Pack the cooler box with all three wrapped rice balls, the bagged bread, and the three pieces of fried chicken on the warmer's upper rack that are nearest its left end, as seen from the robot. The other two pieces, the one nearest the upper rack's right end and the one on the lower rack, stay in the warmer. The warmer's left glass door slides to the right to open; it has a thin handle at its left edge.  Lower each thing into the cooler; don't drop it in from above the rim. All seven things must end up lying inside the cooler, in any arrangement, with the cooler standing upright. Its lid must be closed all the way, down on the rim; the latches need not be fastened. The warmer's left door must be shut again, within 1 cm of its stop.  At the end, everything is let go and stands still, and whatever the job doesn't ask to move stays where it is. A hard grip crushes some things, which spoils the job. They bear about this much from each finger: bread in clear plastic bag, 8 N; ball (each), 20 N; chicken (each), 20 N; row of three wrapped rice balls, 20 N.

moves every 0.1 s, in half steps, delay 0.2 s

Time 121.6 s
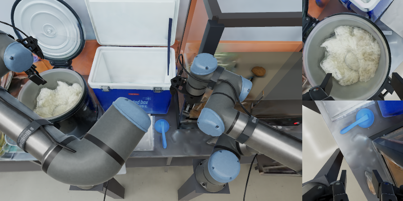C557 R542685354498600502537499593041 L376654382501597526562520424087

R656526516504430502500
R602518516504454500500
R601520532506454498500
R603522560510456499500
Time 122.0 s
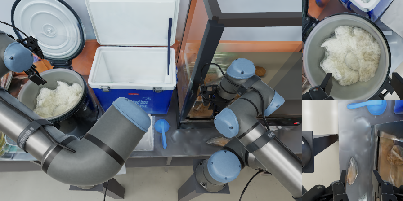C557 R569689353496600502493497600041 L376654382501597526562520424087

R634528594512450501500
R615526617509462509500
R604520628503472518500
R575514635494480521500
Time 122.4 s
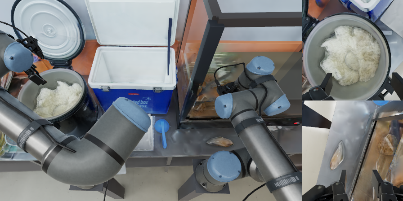C557 R589693365494600507466492594041 L376654382501597526562520424087

R552508632485486517500
R519502617481488508500
R506498600478492504500
R498496572482494503500
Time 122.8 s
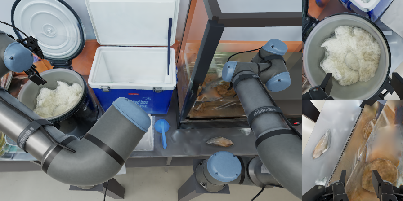C557 R602695389483599501455492589041 L376654382501597526562520424087

R505498558486496505500
R506500530494498504500
R503500514
hold
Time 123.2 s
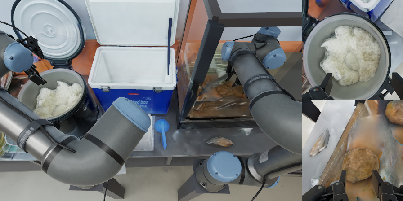C557 R602695402481598490452500588041 L376654382501597526562520424087

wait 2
R519514509
R539528517
R550552522
R546562522
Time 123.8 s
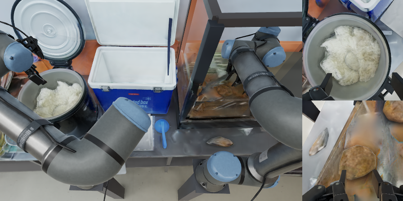C557 R604696404480597489452500588041 L376654382501597526562520424087

R525568514
R512566505
R483544489496500502500
R466524481496500504500
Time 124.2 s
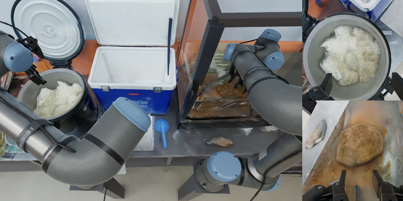C557 R611705407480597490452499588041 L376654382501597526562520424087

R448506472495500508500
R443502468495500510500
R446500470495500510500
R452500472497500508500
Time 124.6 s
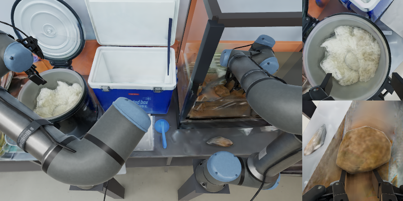C557 R605711404477596487452500588041 L376654382501597526562520424087

R473500482
R487500493
hold
hold
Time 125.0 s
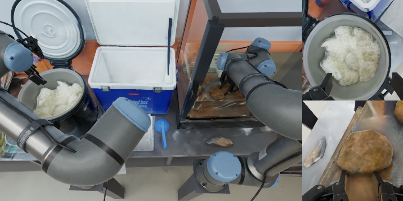C557 R597711400472595485452500588041 L376654382501597526562520424087

R504478502502500500500
R506458504506500500500
R506448504508508499500
R504456502508516499500
R500470496506536502540
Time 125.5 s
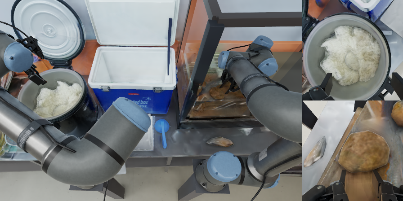C557 R598707400473595487452498588041 L376654382501597526562520424087

R495478492504548502540
R489488487504568502540
R487492485502578502530
R483496485500588496518
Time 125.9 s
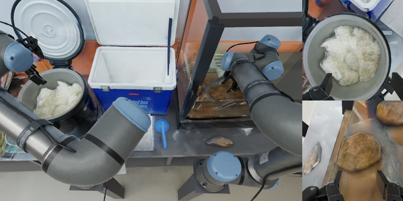C557 R598702400470595497474495596060 L376654382501597526562520424087

R479496488495592490505
R473496494488586481500
R474498496484580477500
R476498500482566477500
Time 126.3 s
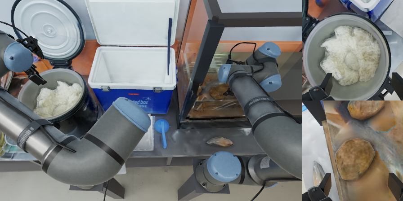C557 R595701397474596510520495598084 L376654382501597526562520424087

R480498498482560477500
R484498499484548481500
R484496501489542483500
R488500501491530489500
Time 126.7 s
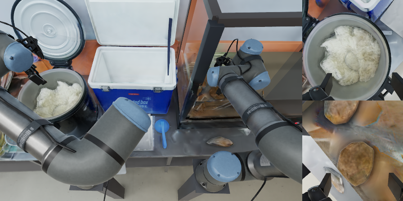C557 R590701397495600507564498577084 L376654382501597526562520424087

R490498501493522492500
R496500502496510496500
hold
hold
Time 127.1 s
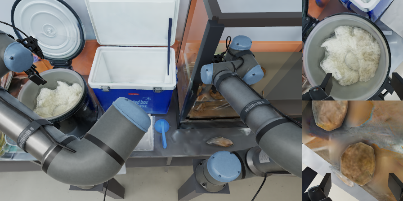C557 R588700397502600502577497564084 L376654382501597526562520424087

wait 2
R502522500
R502546500
R502564498
R502564500
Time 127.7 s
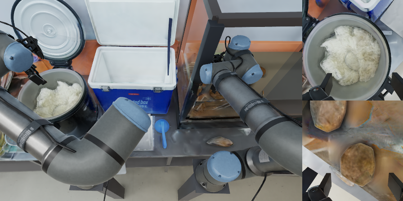C557 R588702397503600501577497564084 L376654382501597526562520424087

R502548498
R502536500
R502516498
R502508498
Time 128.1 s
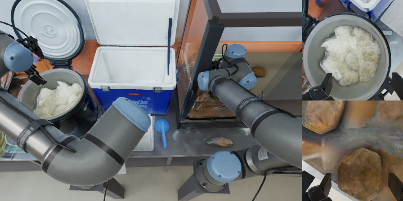C557 R588712397503600501577497564084 L376654382501597526562520424087

hold
hold
R502502498500500500478
R502502498500500500478
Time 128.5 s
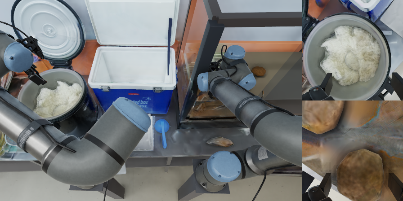C557 R588714397503600501577497564084 L376654382501597526562520424087

R502500500500500500478
R500500500500500500494
hold
hold
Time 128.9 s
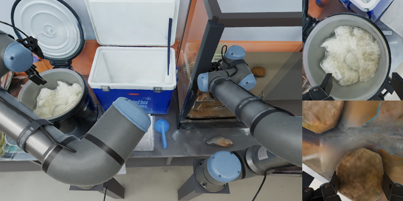C557 R588714397503600501577497564062 L376654382501597526562520424087

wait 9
R500482500
R500464500
R500440500
R498432502
R498438502
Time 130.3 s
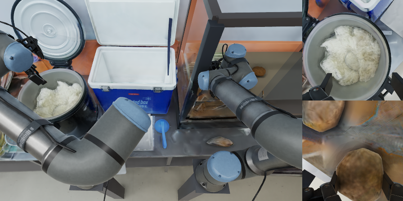C557 R588710397503600501577497564062 L376654382501597526562520424087

R498450502
R500472502
R500486502
hold
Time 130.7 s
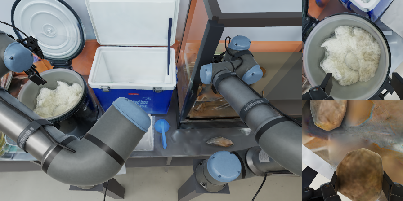C557 R588701397503600501577497564062 L376654382501597526562520424087

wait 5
R506492475504500502500
R512488451508500501500
R516482402512498503500
R516478376512498503500
